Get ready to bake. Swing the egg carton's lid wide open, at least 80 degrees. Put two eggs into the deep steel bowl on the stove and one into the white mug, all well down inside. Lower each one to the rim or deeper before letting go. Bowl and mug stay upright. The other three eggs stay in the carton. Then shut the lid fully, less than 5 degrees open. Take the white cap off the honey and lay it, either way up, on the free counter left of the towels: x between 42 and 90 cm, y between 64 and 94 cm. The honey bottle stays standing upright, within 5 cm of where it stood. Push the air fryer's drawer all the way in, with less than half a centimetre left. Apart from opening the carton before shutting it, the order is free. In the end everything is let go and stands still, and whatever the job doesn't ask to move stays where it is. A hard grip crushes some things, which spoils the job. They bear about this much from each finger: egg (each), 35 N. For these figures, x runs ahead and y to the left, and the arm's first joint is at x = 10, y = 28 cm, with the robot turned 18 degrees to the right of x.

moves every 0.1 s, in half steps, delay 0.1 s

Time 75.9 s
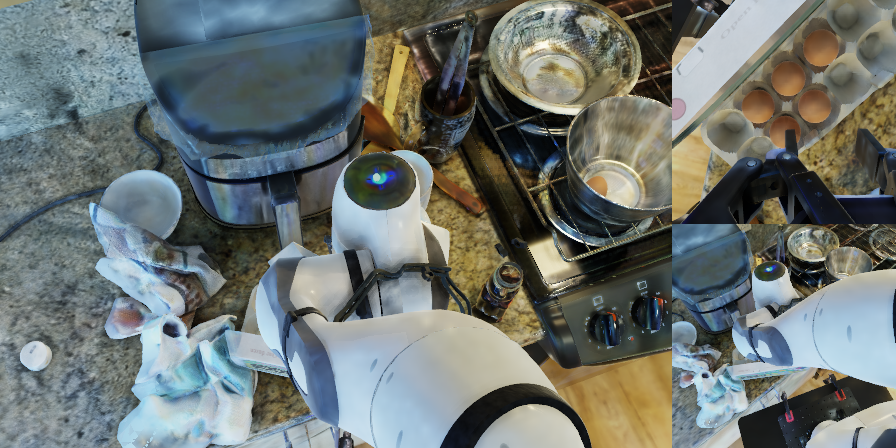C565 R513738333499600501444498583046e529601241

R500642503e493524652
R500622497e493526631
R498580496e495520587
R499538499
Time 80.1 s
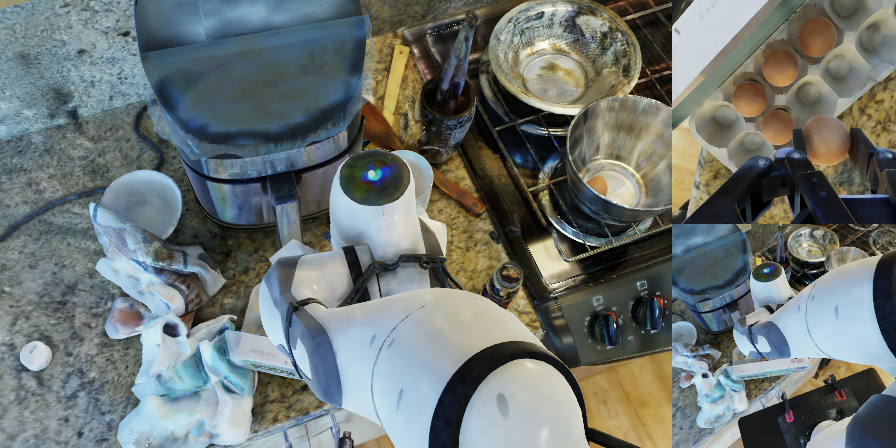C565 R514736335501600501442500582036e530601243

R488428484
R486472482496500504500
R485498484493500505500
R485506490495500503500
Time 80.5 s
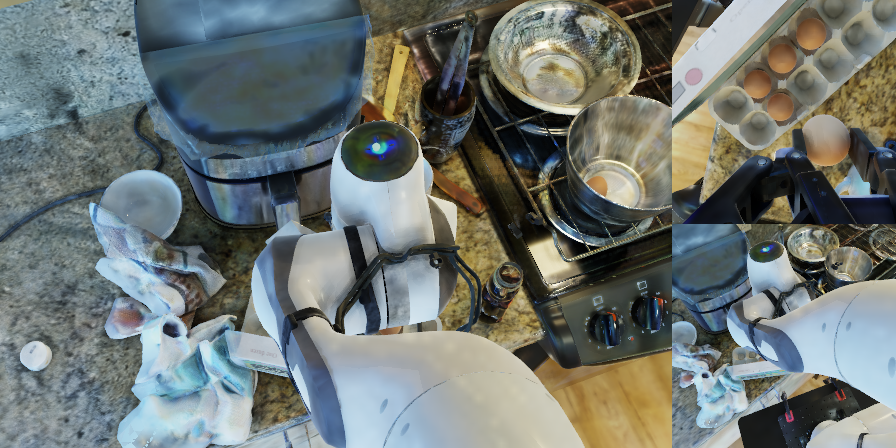C565 R514724334501600503443499582036e531601230

R488504495
R493504499
R496502502
hold
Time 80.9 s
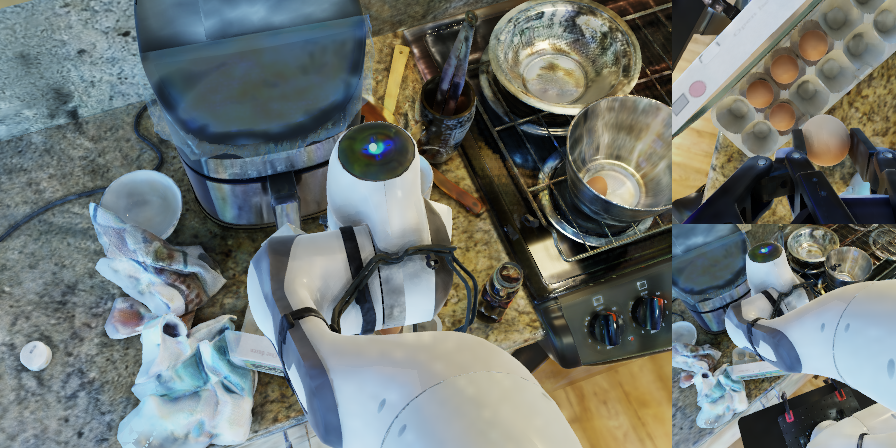C565 R512724333500600501442500582036e531601230

R502500504
R500498506
R500498506
R500498506
R499498504
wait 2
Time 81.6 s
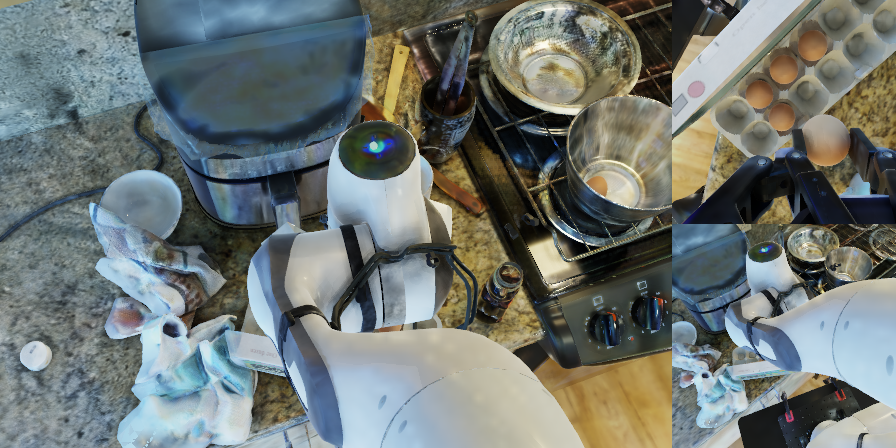C565 R512724333500600500442500582036e531601231

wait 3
R506498508e500500506
R517490532499498501500e500498521
R536478564500494503500e498498547
R565468604500488503500e499498577
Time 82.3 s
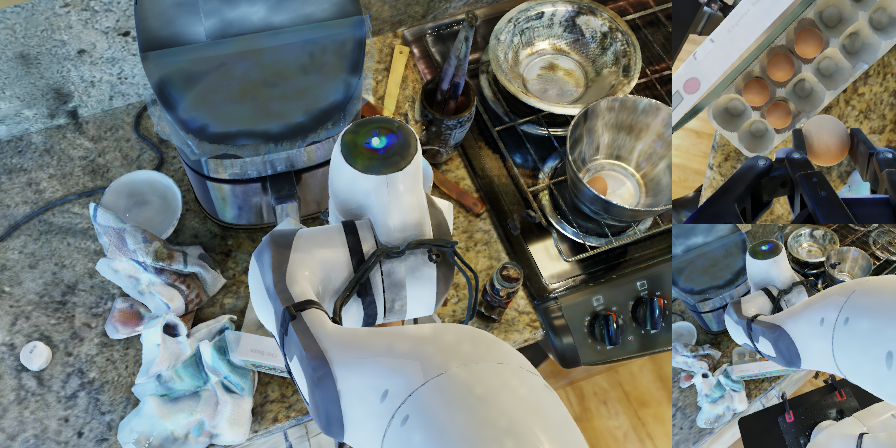C565 R512723335499600501443499582036e531601233

R603460637497484503500e502500606
R642460662497480503500e509506634
R681464675497478500500e523516654
R717474677497476500500e538528668
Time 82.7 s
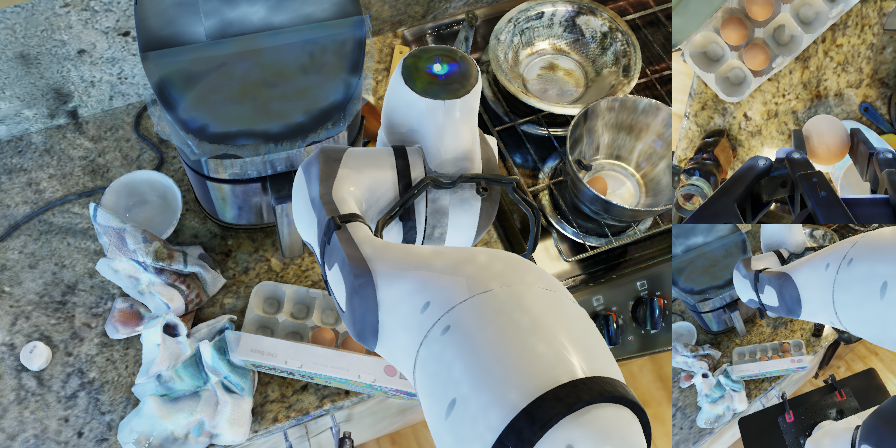C565 R526716354496600503438495578036e532601244

R665490628496482499500e532526630
R682496617496480496500e543536629
R703498606496478496500e558546624
R741494600497476495500e575556623
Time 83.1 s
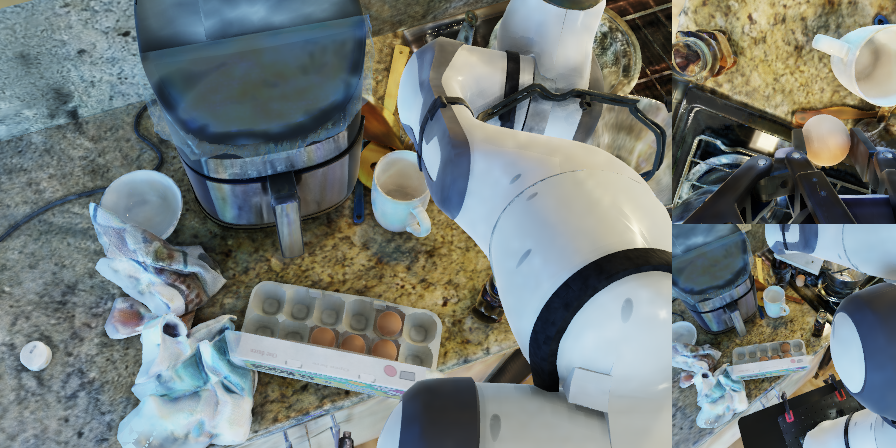C565 R555713373496600503432495573036e537604262

R688496571497482497500e563546591
R692504556497482497500e570552587
R685508542496482496500e571556577
R686506532496482496500e572558570
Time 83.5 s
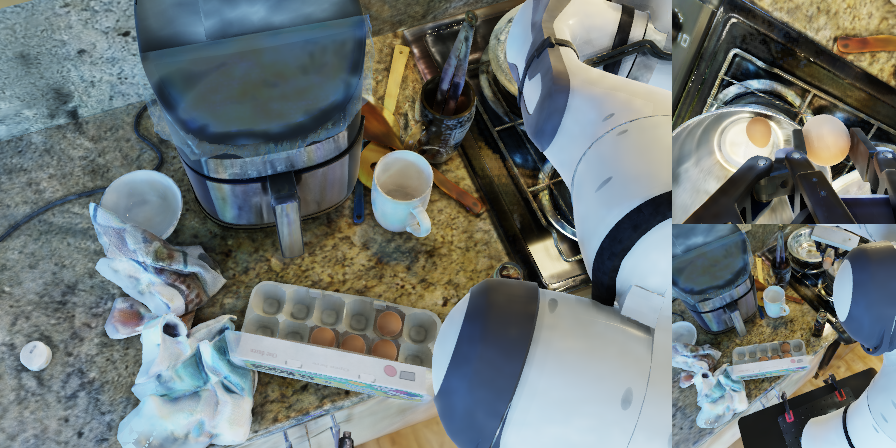C565 R586713383497600502426497567036e546610275

R673506520496484496500e569554558
R628506512497488497500e553544542
R574504510497490497500e533528526
R532500510497492497500
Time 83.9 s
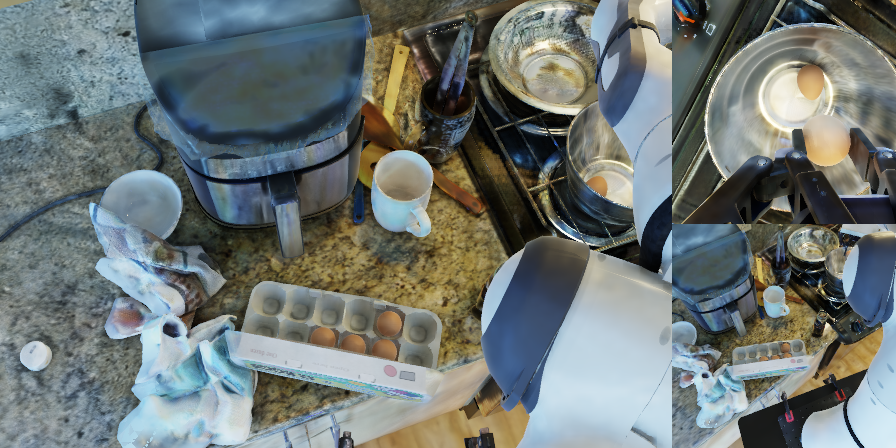C565 R609714385499600501423498563036e555617283

R512496508499494499500
R506492503500494497500
R506492500
R506494500
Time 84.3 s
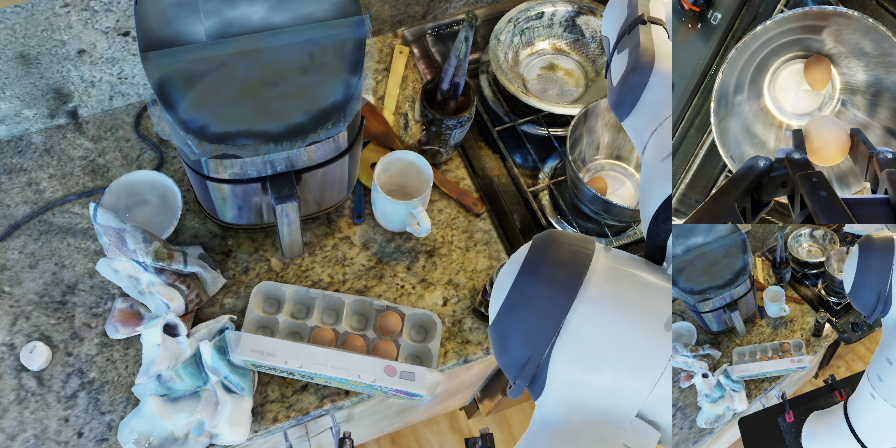C565 R612715386499600501422498562036e556618284

R504496498
R503496497
R503498497
R503498497
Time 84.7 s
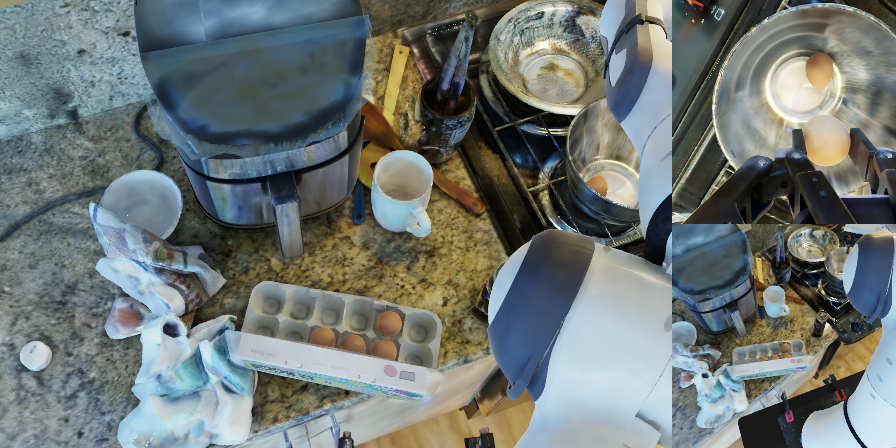C565 R612714386500600501421500561036e556618284

R503498497
hold
hold
hold
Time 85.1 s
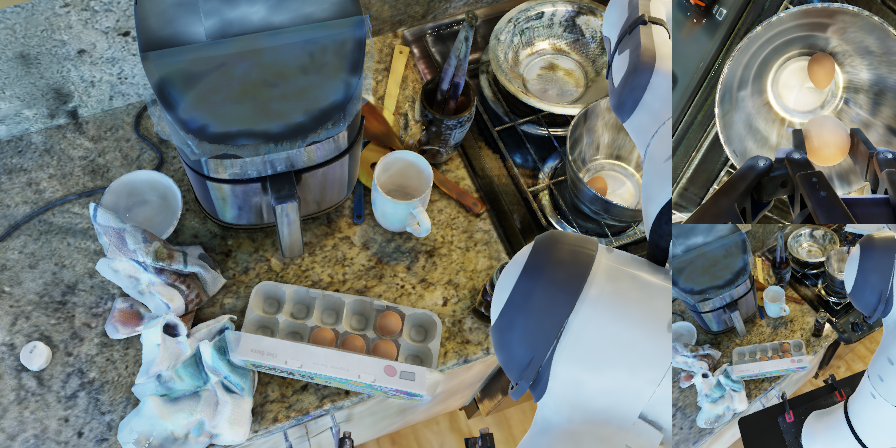C565 R612714386500600501421499561036e557619284

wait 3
R503540503e506512514
R510630509e522540538
R515720508e536568564
R516700509e533564559
R514684505e531564555
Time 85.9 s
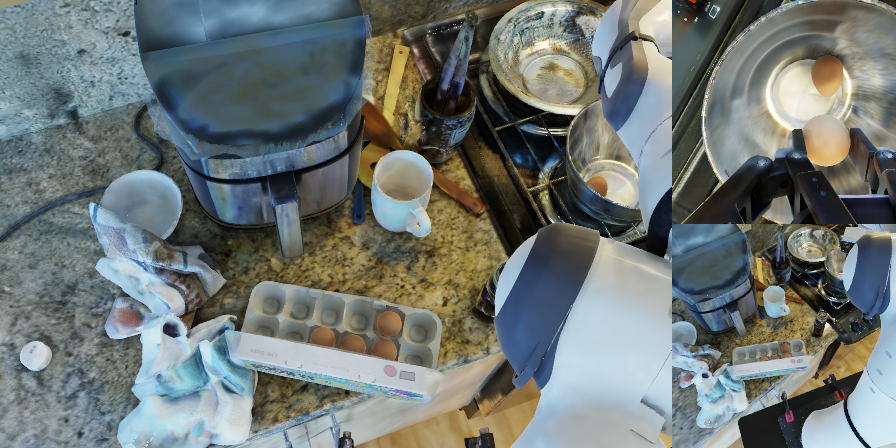C565 R613729386499600500421500561036e558622287

R510604506e519540533
R508544509
R505508510
R505496510
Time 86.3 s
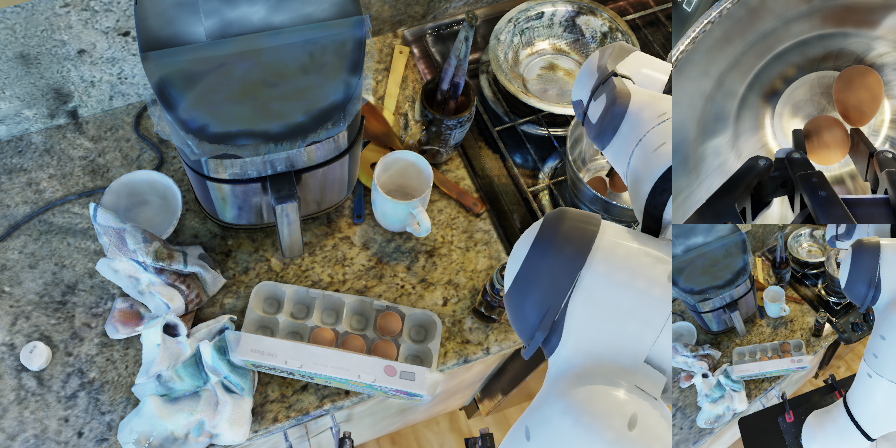C565 R614747386499600498420500561036e562629294

R503496508
R502498507
hold
hold
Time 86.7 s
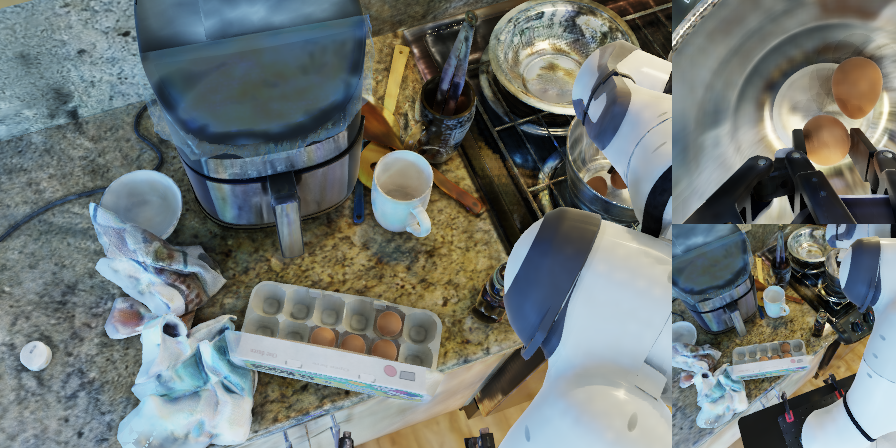C565 R615747387500600500420500561036e562629294

R497502497
R496502496
R497502495
R496500496
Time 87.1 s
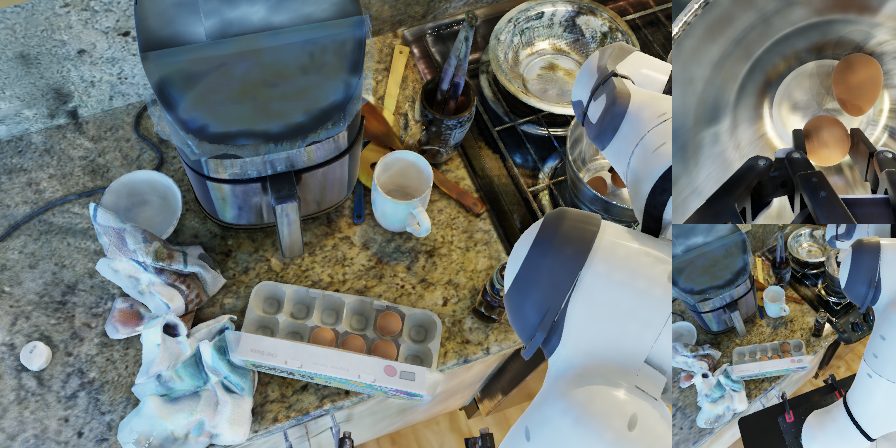C565 R615747387500600501420500561036e562629294

R497498497
hold
hold
hold
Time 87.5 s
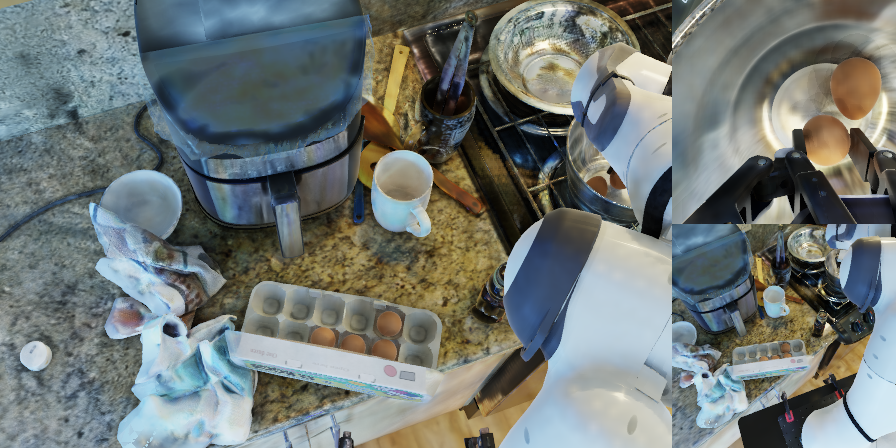C565 R614747387500600501421499561036e562629293

hold
hold
R501500501500500500510
R501498501500500500510
R501452501499500499507
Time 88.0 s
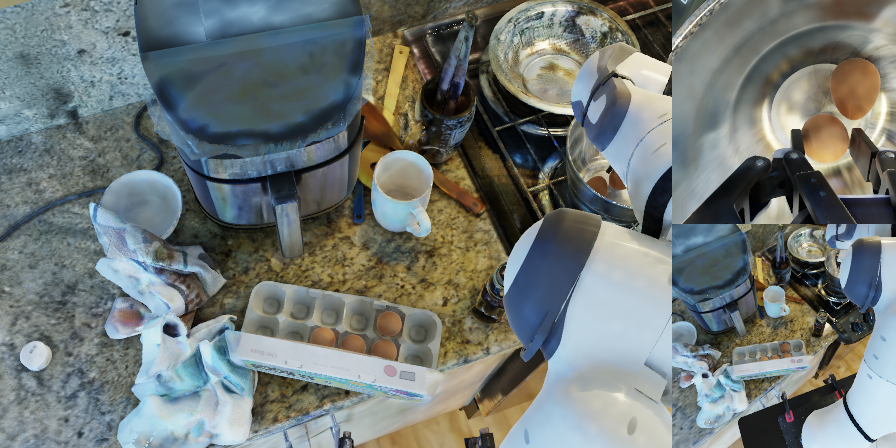C565 R614747387500600501421499561042e561628293

R503406500
R490374491
R475360480
R453390466496494502500
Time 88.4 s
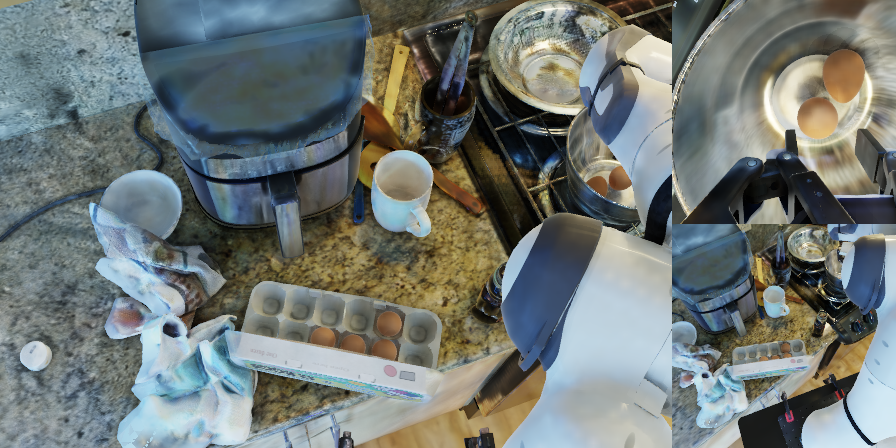C565 R614735387500600502421499561046e560624290

R434426454494490500500
R419470441493488502500
R411496434493486502500
R413506433494486500500
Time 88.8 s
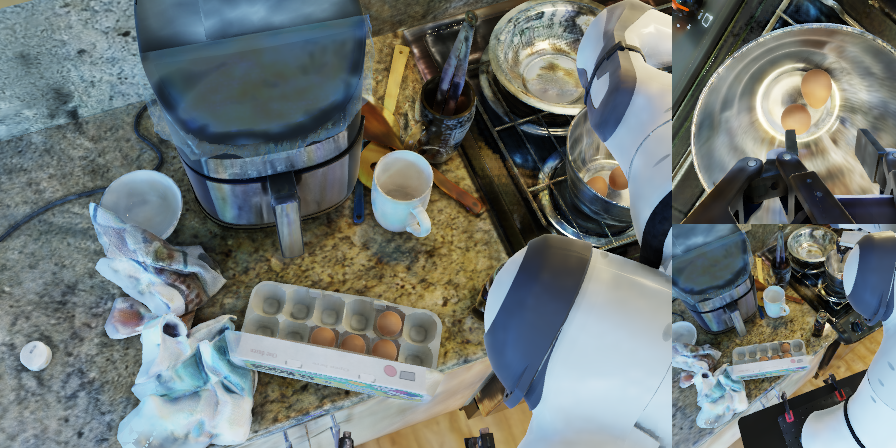C565 R606723383499600502418498557046e554616282

R416508435497486497500
R419506438498486496500
R420504439498486496500
R422502441500486494500
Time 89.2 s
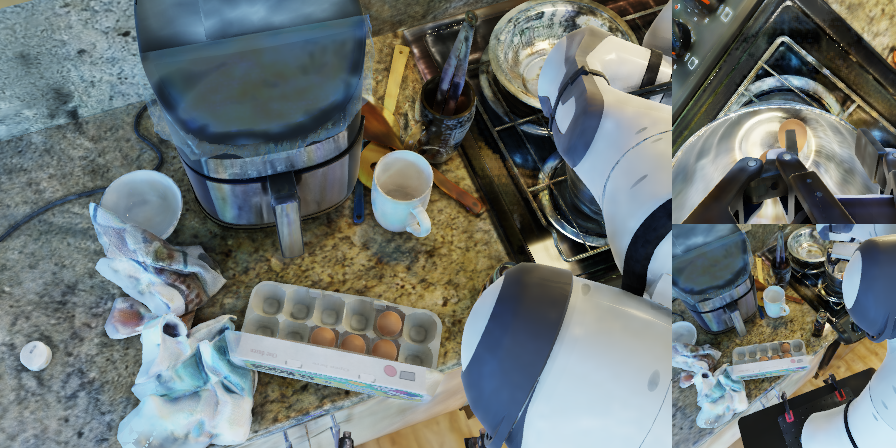C565 R593725375497600500415498552046e549611275

R423500442500484494500
R424500441500484494500
R424500441500484494500
R426500442500486494500
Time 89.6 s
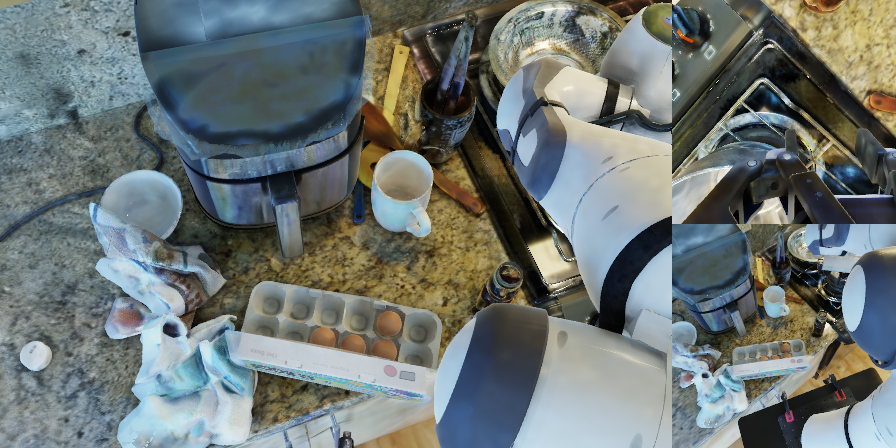C565 R581726367497600500411497546046e544607268

R426498445503486494500
R427498446503486494500
R425498446503484494500
R425498446501484496500
